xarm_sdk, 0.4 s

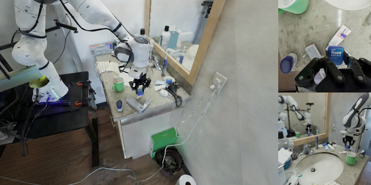R 552 -206 68, -1 3 -100, 100 5 -1, 42. Camera 378 -809 658, 20 70 -69, 96 -26 1
arm.set_servo_cartesian([552.0, -206.4, 68.3, -179.7, -1.7, 93.0])
arm.set_gripper_position(406)

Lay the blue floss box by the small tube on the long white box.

arm.set_servo_cartesian([521.1, -230.8, 72.5, -181.7, -1.4, 109.6])
arm.set_gripper_position(18)
